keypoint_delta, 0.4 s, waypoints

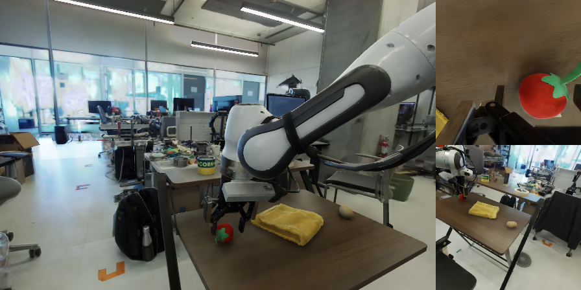R 36 334 530, -10 99 7, -95 -7 -30, 77. Camera 366, 1 17 98, 100 -3 0

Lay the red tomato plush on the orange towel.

R492510503506500503494500509
